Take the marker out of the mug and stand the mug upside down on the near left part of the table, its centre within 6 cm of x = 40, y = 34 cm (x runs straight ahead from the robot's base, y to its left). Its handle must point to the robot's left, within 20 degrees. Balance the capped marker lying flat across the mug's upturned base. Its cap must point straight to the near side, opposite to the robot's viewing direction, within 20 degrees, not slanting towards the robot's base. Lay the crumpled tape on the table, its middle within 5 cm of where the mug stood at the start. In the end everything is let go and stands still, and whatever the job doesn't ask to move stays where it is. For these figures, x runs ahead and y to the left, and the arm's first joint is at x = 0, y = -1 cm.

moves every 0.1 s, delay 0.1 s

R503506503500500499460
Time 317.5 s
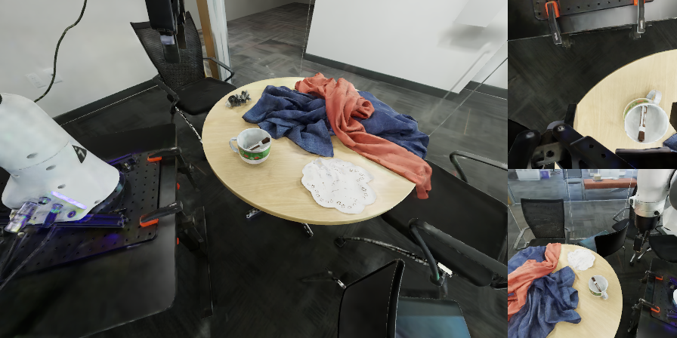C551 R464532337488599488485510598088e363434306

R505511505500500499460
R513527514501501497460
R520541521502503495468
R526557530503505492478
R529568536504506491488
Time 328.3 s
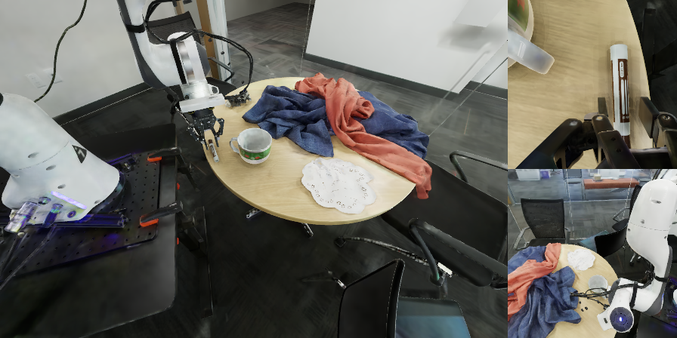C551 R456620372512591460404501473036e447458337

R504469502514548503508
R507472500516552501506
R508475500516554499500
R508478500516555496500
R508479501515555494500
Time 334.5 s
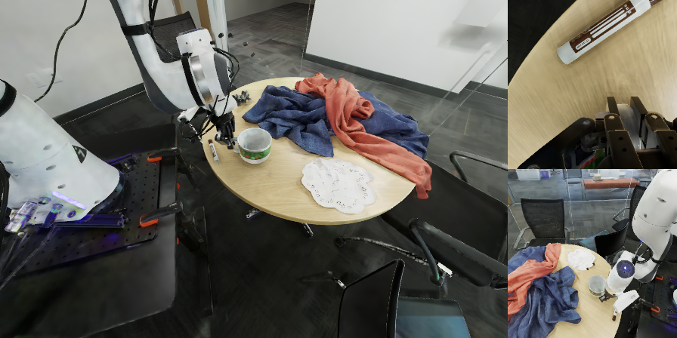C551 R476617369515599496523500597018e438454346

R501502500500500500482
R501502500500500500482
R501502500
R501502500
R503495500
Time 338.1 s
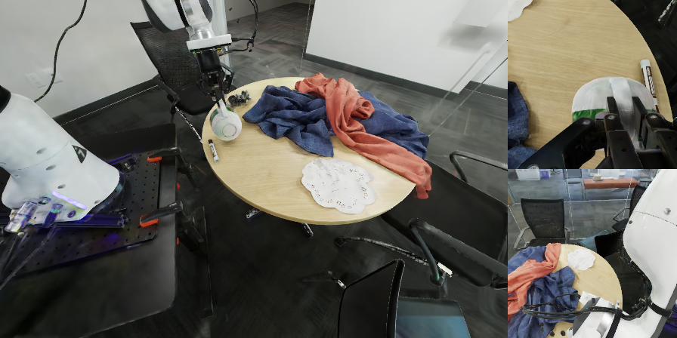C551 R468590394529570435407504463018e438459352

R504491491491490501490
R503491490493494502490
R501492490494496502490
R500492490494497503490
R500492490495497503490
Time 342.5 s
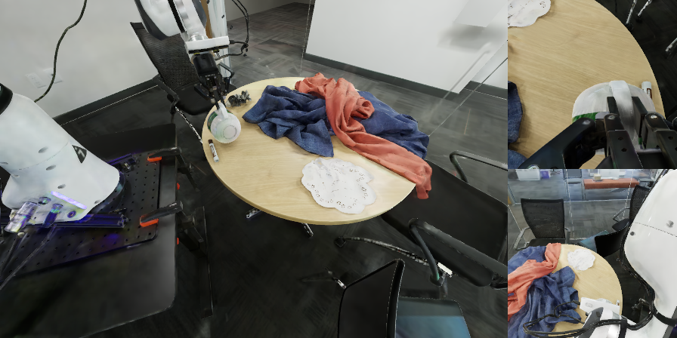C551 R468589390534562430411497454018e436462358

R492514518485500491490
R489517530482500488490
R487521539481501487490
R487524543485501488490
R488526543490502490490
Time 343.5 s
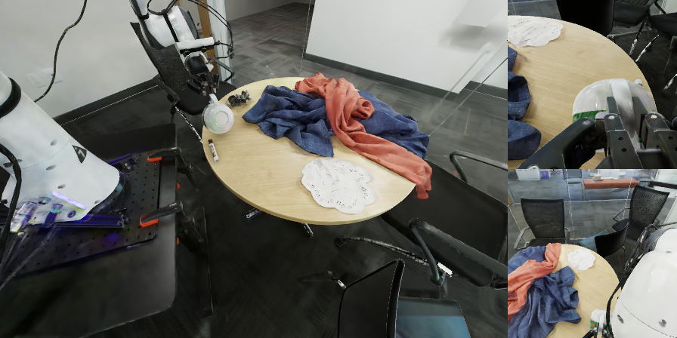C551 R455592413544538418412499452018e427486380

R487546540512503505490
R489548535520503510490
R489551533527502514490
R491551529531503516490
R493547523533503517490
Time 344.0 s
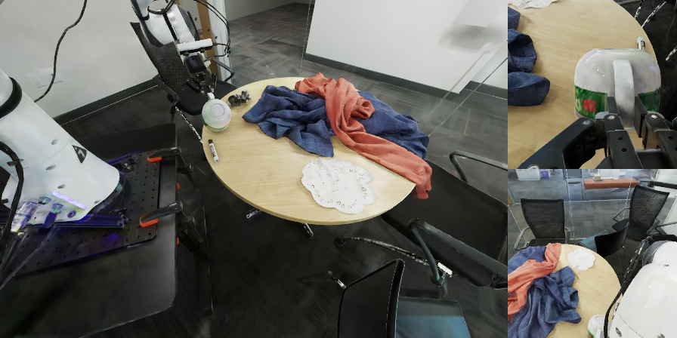C551 R450601425539558428412499452018e428489380

R495546518533503516490e535474468
R494546515532503515490e534477467
R492543511527503512490
R490540507522503510490
R490532503516503506490
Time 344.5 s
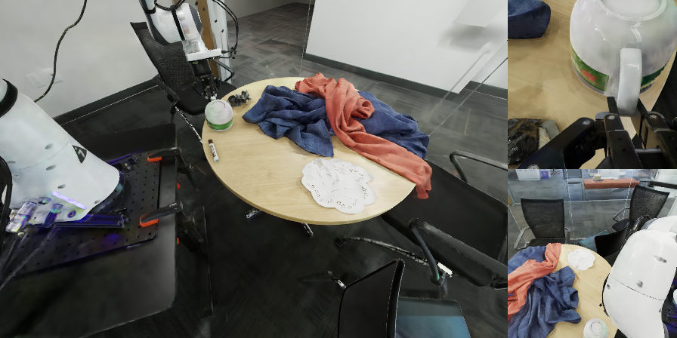C551 R450613433524585453412498453018e437482372

R492527501511502504490
R494520500507502501490
R495516501506502500490
R497514501505502499490
R497514501505502499490
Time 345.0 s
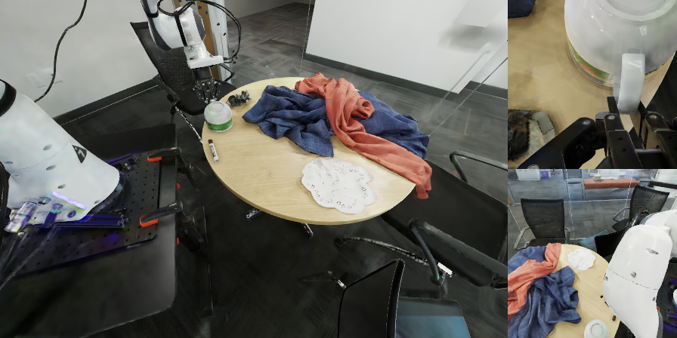C551 R448617433520588458412497453018e440481369

R498513501504502499490
R498513501504502499490
R498512501504501500521
R499510500503501500521
R500508500501501500521
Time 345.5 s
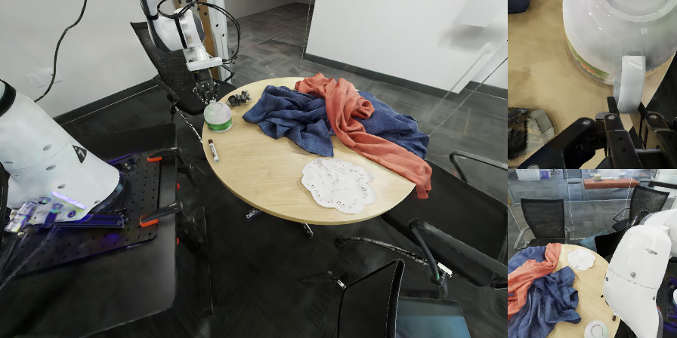C551 R448619433520590461411500454031e441482369

R500505500500500500513
R500503502
R500502503
R500501503
R501500503
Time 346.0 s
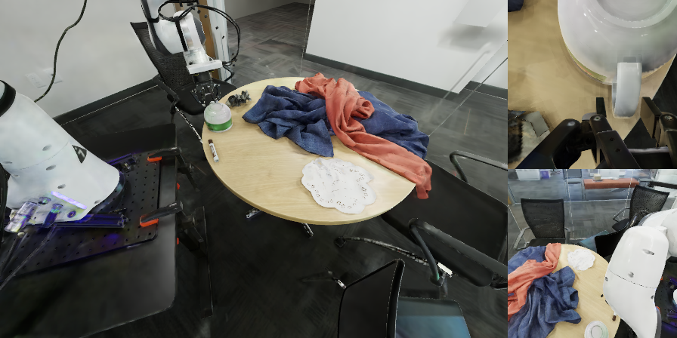C551 R448620433520590461411500454039e441482368

R501500503
R501500502
hold
hold
hold
hold
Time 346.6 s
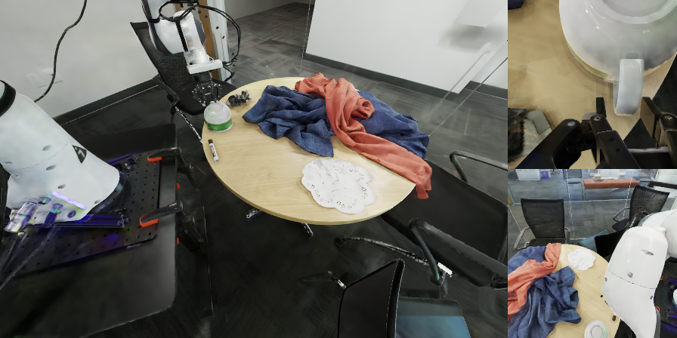C551 R448620434520590461411500454039e441482368

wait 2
R499492503
R498485506
R495471511502511501500
R493459515505522502500
R500457516509538503540
R510458516511548504540
R520469513513555503540
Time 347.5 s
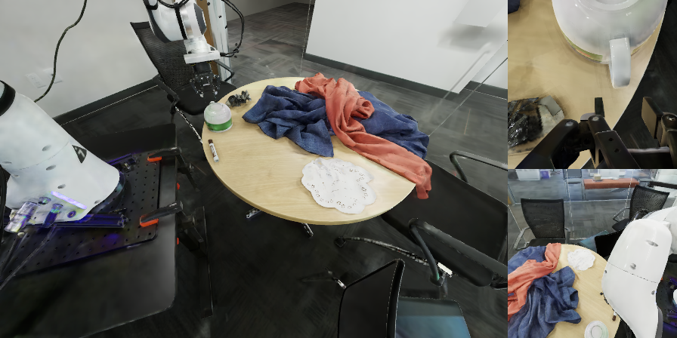C551 R448609442506594466401502487056e443480365

R525480513515557502536
R526489513516558499527
R525493513515559497517e505482481
R525496512514559494507e498481487
R526497510512558492500
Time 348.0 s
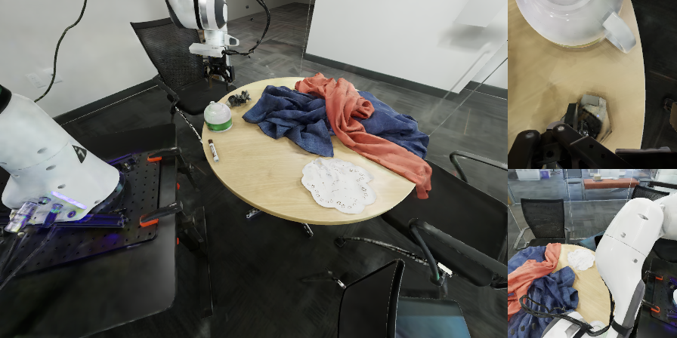C551 R460606450492599487418500557088e447477360

R525500507510553491500
R524504505508547491500
R516508501505537492500
R509510499503529494500
R504508497502520496500
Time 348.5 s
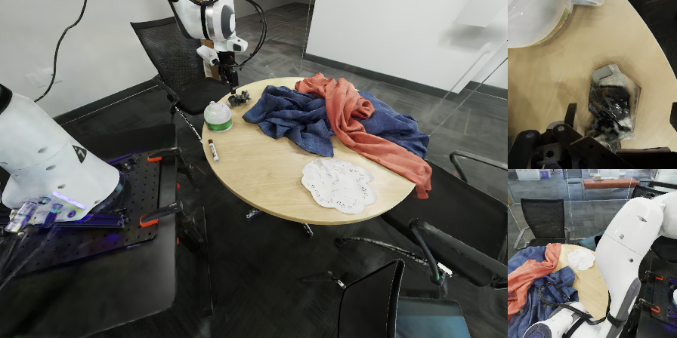C551 R467611454498600498454501589088e446477360

R502505496502513497500
R501502495501508498500
R502500494501506499500
R502498494501504500500
R502497494501504500500
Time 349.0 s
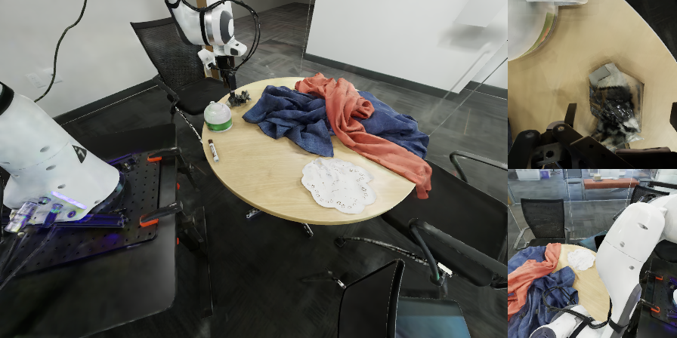C551 R467612454500600499460501591088e445477362

R501497494501503500500
R501497494501503500500
R500497494
R500496495
R499496497
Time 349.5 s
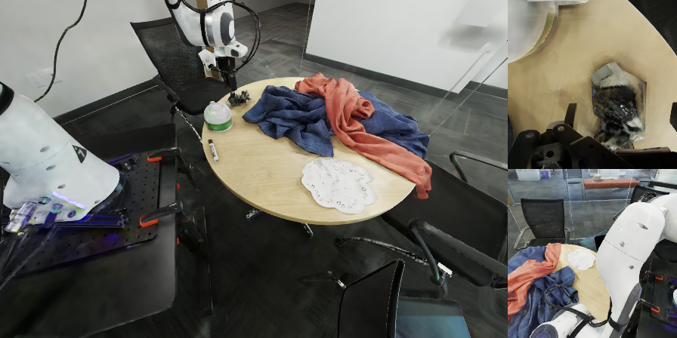C551 R468612453499600500462500593088e445476361

R499496498
R498498499
hold
hold
R501502501
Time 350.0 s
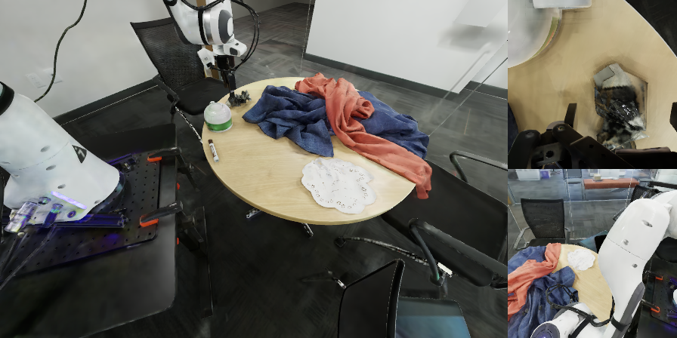C551 R468611452500600500462500593088e444475362

R501502501
R501502502
R500501502
R500501502
R500501502
R500501502
R500501502
R500501502
R500501502
R500501502
R500501502
R501501502
R501501502
R504506505500501500500
R508510508
R510522510500503500500
R512532510500504500500
R510535507499503500500
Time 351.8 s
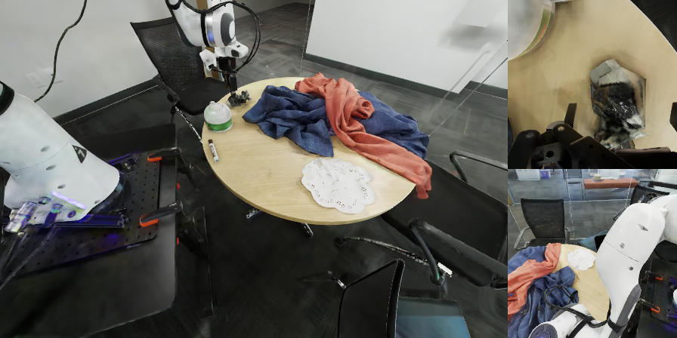C551 R470617454499600500464500593088e445480363

R507534506
R505525505
R505517504
R506508503
R506503501
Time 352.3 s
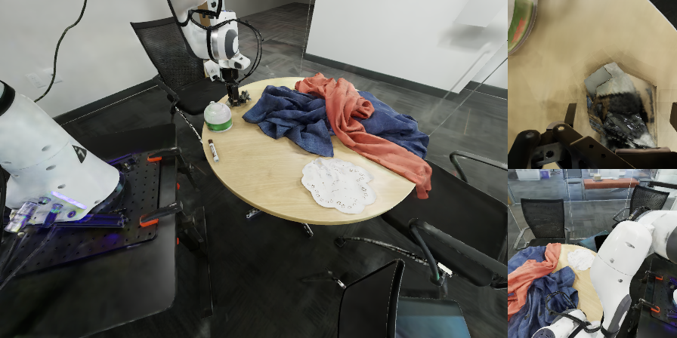C551 R470625455498600500465500594088e446486366

R506500500
R505500500
R505500499500500498460
R504501499500500498460
R504501499500500498460
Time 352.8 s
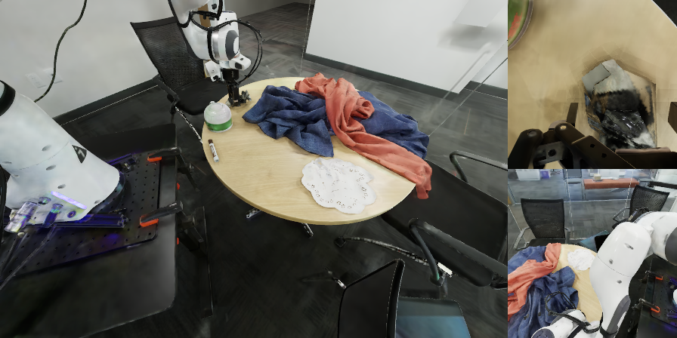C551 R471625456498600500466499594075e446487366

R503501499500500498460
R502500499500500498460
R500501498499500499460
R500501498499500499460
R500501498499500500460
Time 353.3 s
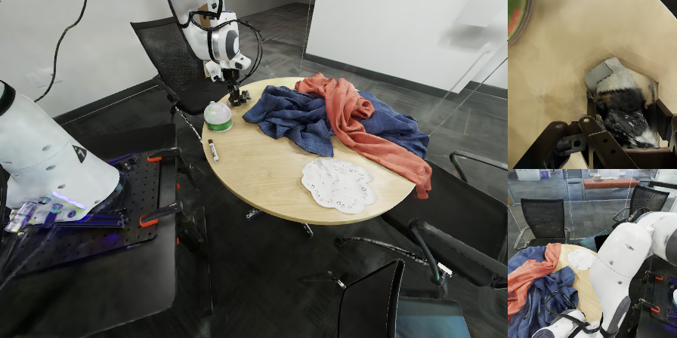C551 R471625456500600500466500594055e446487367

R500501498
R500501498
R500501498
R500501498
R500501498
R500501498
R500501498
R499501498
R499501498
R499501498
hold
R498493499
R497486500
R495464498500496500490
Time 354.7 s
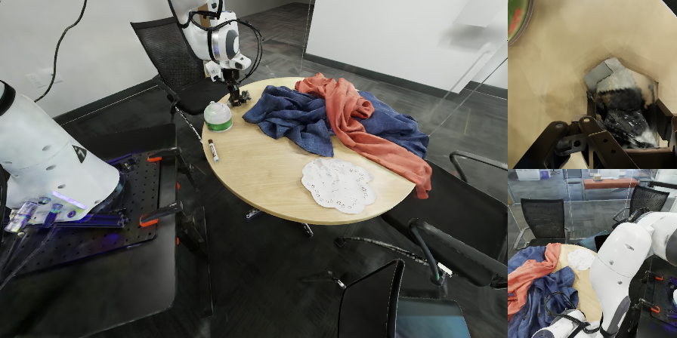C551 R472625456500600499466501594055e446485366

R492442497500493500490
R493421483501489500490
R495408466501484500490
R502416440500481501490
R506429419500479501490
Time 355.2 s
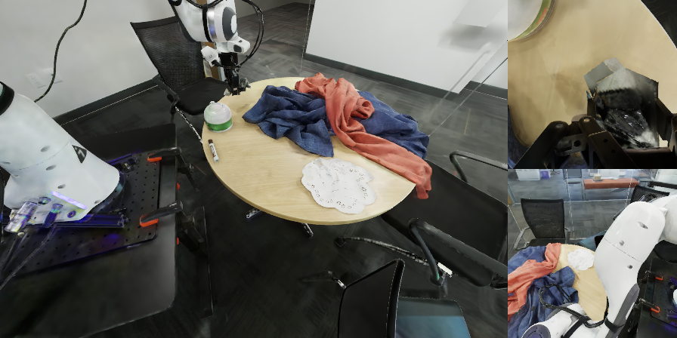C551 R473602450502600500453501589055e445471356

R509452404500477502490
R509468398500476502490
R509480400501475502490e481449441
R509486403503474502490e479455446
R509488406503474502490
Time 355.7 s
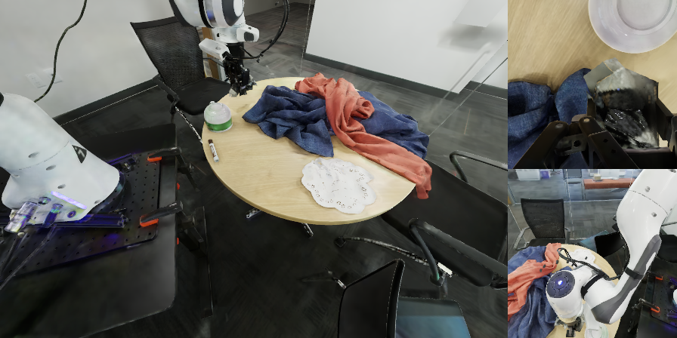C551 R483594415500600497430503572055e444454335

R510487408503474501490
R511490410504475501490
R512493412504475500490
R512505416504476500490
R512517420504476499490
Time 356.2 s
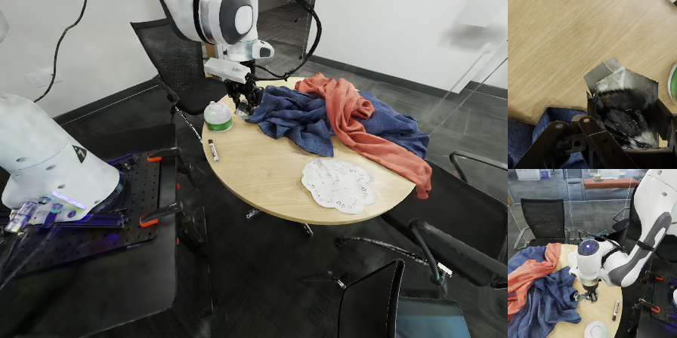C551 R490595384498600497414500551055e442449321

R511536434503477499490
R509553446504479499490
R505560470504482499490
R502563488505485500490e540541507
R502552503505489500490
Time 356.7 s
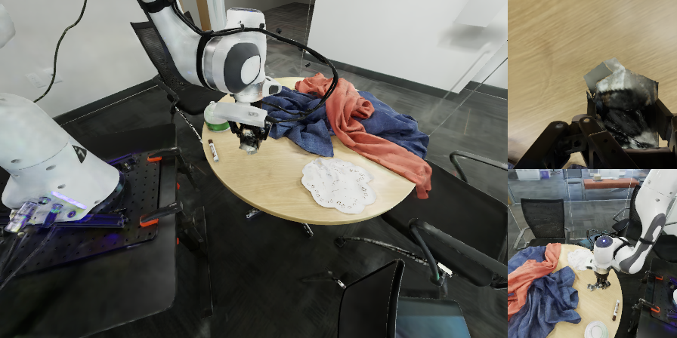C551 R493613359499600496405500531055e449454314

R504540512504492499490
R507524514504494498490
R508513513504496498490
R508504511504498498490
R506500509503499498490
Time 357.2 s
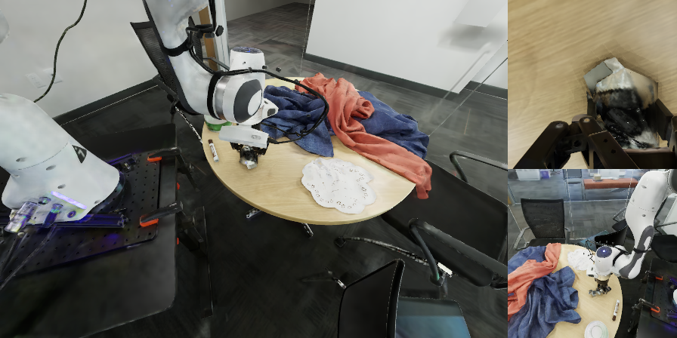C551 R493624360498600497403499525055e456463317

R504500508503499498490
R504500508503499498490
R503500508504499499528
R503500508504500499528
R503500508504500499528
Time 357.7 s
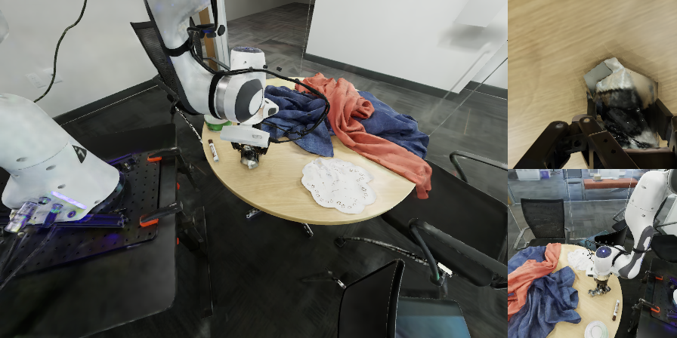C551 R493624361499600497403500524062e457463318

R502500507503500499521
R502499505502499499511
R502498503
R501497501
R501498500
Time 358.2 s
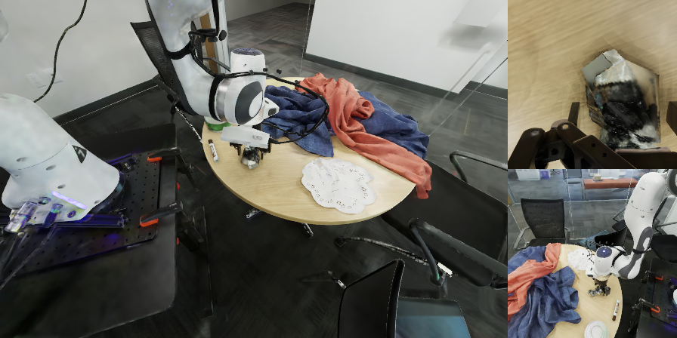C551 R494625363500600500403500524083e457464318

R500498499
R500498499
R500498499
R500498499
R500498498
R500498498
R500498499
R500498499
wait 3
R498500499
R498500499
R498500499
R498500499
hold
hold
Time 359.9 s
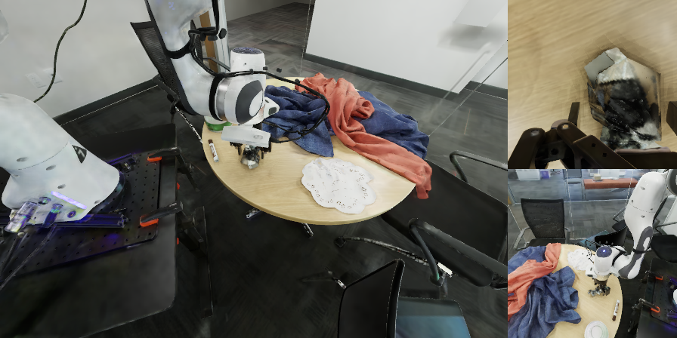C551 R494625362500600500403500524083e457463318

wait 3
R500493500
R500486500
R499466500
R497448501
R482440503500500501461
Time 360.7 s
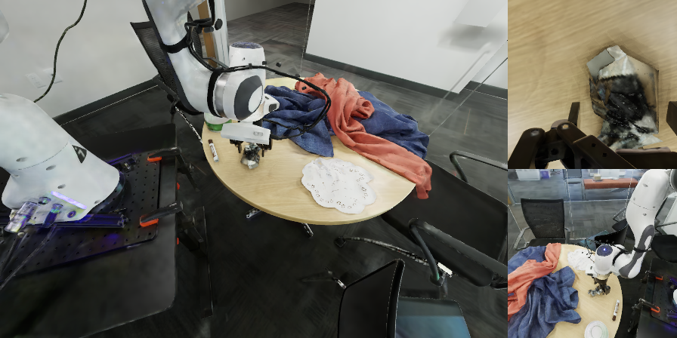C551 R495619363501600500403501523083e453459317

R467439503500498501461
R441455506499486501464
R423469509498476502475
R413489511498467502485
R414502513500462501495
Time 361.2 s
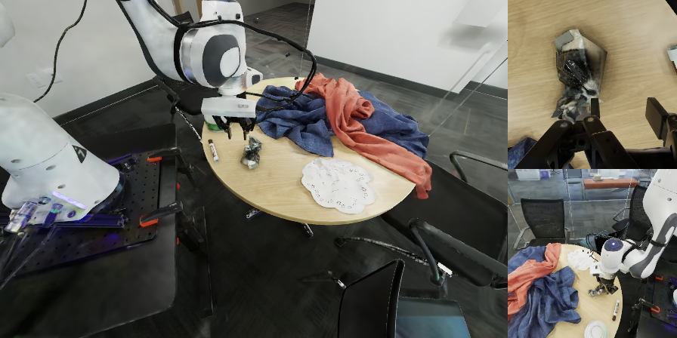C551 R472604368500600499400500498044e440447317

R434519512501465500500
R452531512502471500500
R476534510502481500500
R489535511503489501500
R499529512503495502500
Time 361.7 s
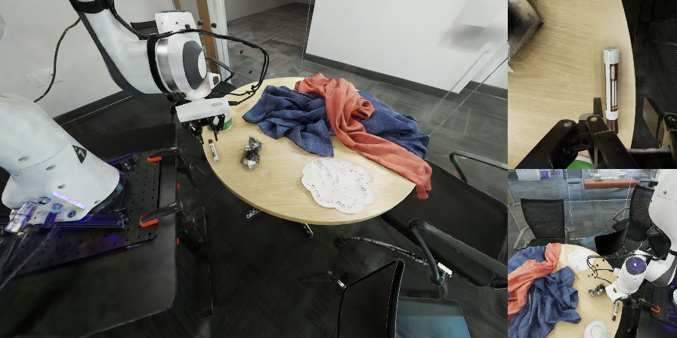C551 R455612368501600497407500464044e440447323

R504524512503499502500
R505517513503501502500
R504511513503502501500e512513508
R503508512503502501500e509510507
R503506512503502500500
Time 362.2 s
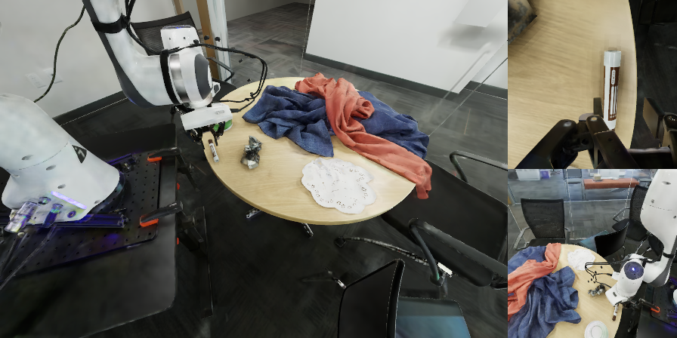C551 R456616369500600497407499462044e444451326

R502505511503502500500
R502505511503502500500
R502505508503502501500
R501505506
R501503503
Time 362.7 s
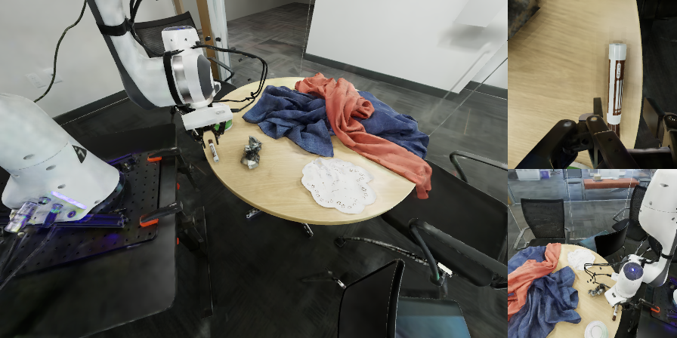C551 R456617371500600500407500464044e445452327

R500502501
hold
hold
R500498499
R500498499
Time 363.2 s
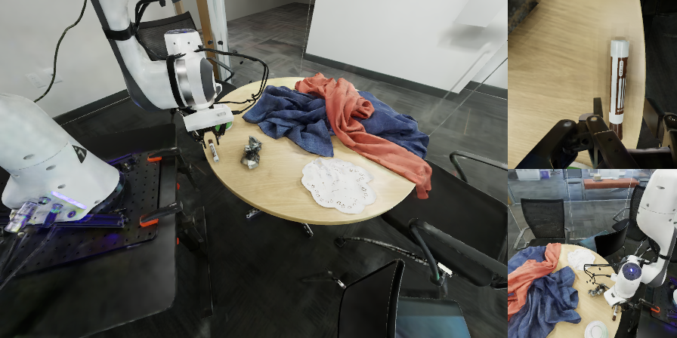C551 R457618371499600500407500464044e446453327

R501498499
R501498499
R500498499
R500498499
R500498499
R500498499
R500498499
R500498499
R499498500
hold
R499499500
R498499499
R498499499
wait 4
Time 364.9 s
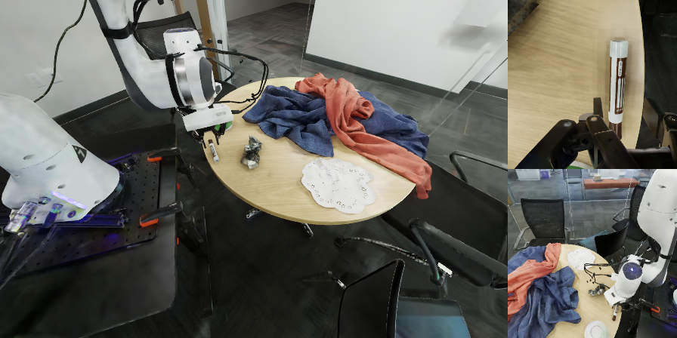C551 R456617371500600500407500463044e446453327

hold
R500507500
R500513500
R500519500
R501525500499500500500
R502525503
R502523506
R502519507
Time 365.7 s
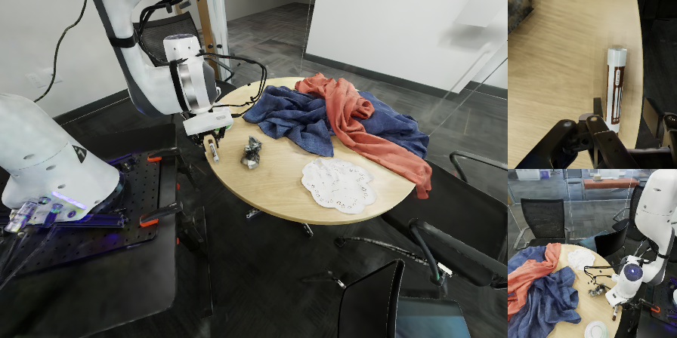C551 R456621370500600500408500462044e448455328

R502515506
R503512505
R503511504
R503510504500502500460
R502510504500502500460
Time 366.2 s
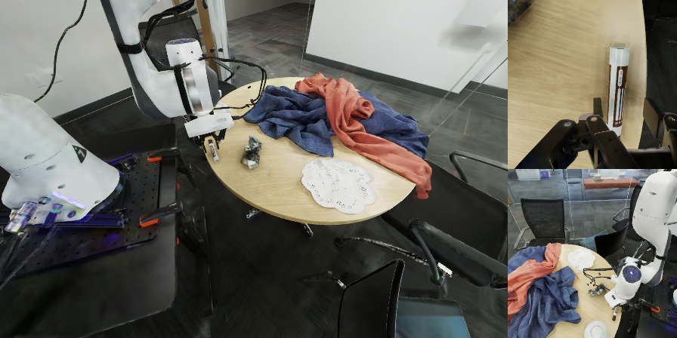C551 R456622370500600499408500462041e449457329

R501509504500502500460
R500507503500501500469
R500504502500500500479
R500502501500500500485
R500502500500500500485
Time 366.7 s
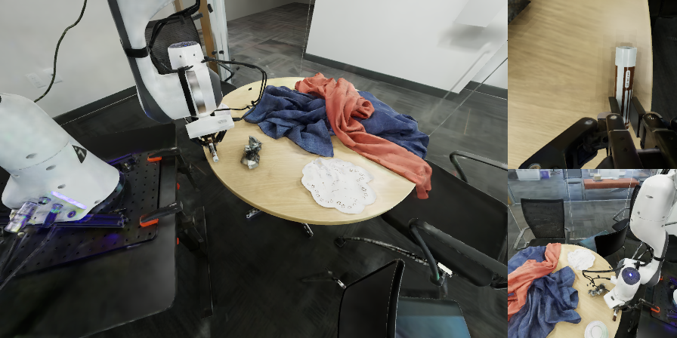C551 R456624371500600500407500463015e450459331

R500502500500500500485
R500502500
R500502500
R500494500500499501490
R500486500500497501490
R500470508500486501490
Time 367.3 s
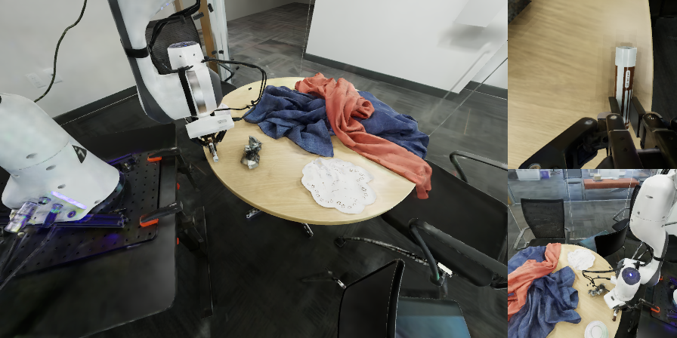C551 R457624372500600500407500463015e449458331

R499467509500484500490
R499453513499475500490
R498458502498479499490
R498455511497467499490
R498453519496456498490
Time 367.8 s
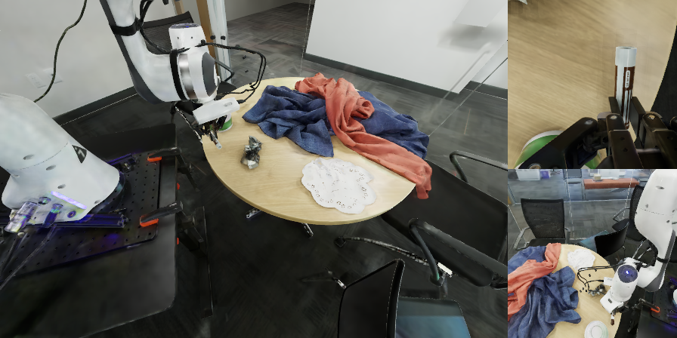C551 R457614382499600504419501441015e445453328

R497455529496447498490
R497457535496442498490
R499462539496441499490
R502466543496440500490
R502472544496446501490
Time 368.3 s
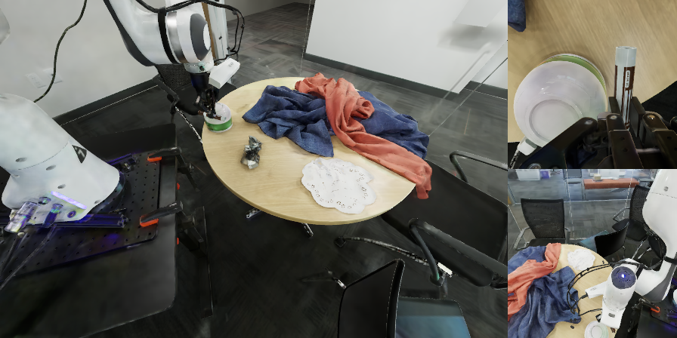C551 R457598402502600502484502401015e442449325

R501478546497451502490
R499491537497463503490
R498501528497472504490
R497508514497482504490
R497510505497488503490
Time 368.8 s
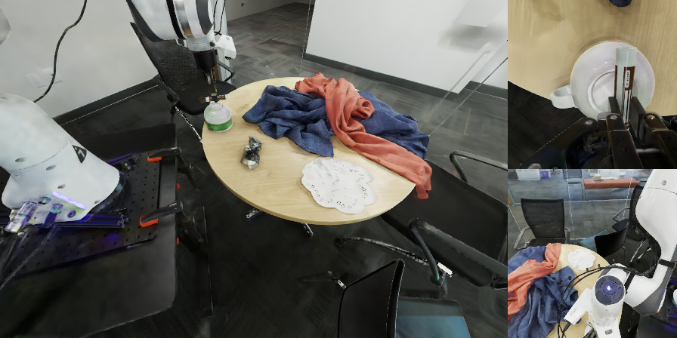C551 R457595416501600502521502402015e445452326

R499508498497492502490
R501505494497494501490
R502501493497495500490
R502499492497495500490
R502498492497495499490
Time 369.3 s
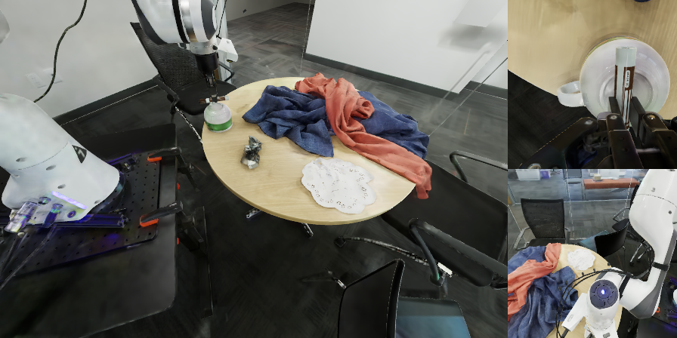C551 R457597417499600503524503403015e449456327

R501498492496496499490e494495502
R501498493497497500490
R501497495
R500497497
R499497497
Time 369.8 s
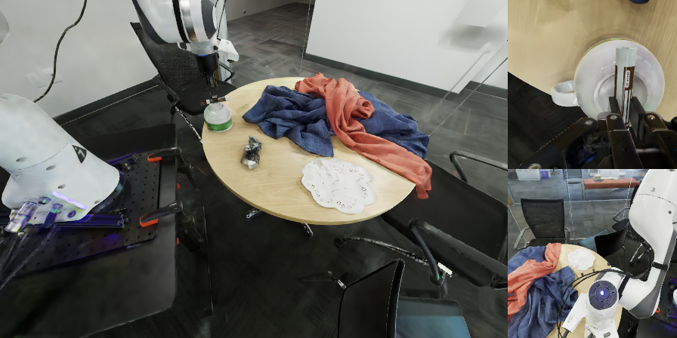C551 R457598416500600500528500404015e449456327

R499497498
R499497498
R499498499
R498499499
R497500499
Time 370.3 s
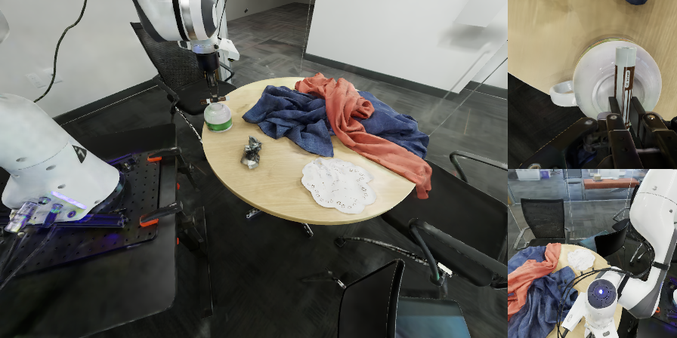C551 R458597415499600500528500404015e448455327

R498501498
R498501498
hold
hold
hold
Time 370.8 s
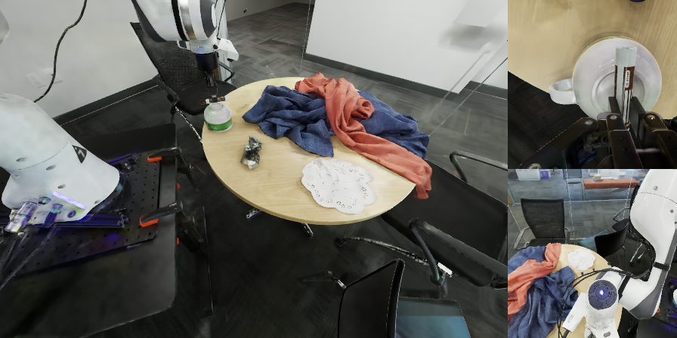C551 R457597415499600499528500404015e448455328

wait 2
R502506499
R504512498
R504515498
R502517501
R500514505
R499512508
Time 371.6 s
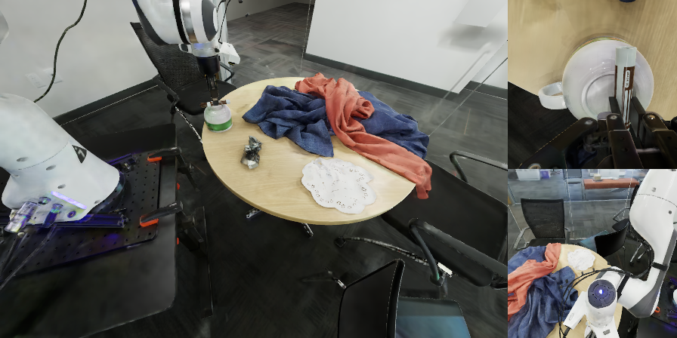C551 R458600412499600497527498404015e448455328

R500509509503499499490
R501508509503499499490
R501507509503500499490
R501507509503500499490
R500507508
